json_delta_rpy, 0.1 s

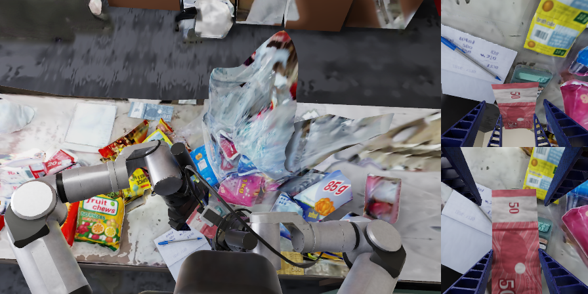R 278 -2 83, 25 43 -87, 87 -50 0, 64. L 313 61 99, -14 -22 -97, 85 -52 -1, 84. Camera 71 -12 1100, 42 1 -91, 5 -100 1

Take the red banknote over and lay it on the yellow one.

{"right": {"position": {"x": -7.2, "y": -13.0, "z": -0.7}, "rotation": {"roll": -0.2, "pitch": 0.0, "yaw": 2.9}, "grip": 0.52}, "left": {"position": {"x": 0.7, "y": 7.6, "z": 7.1}, "grip": 0.82}}
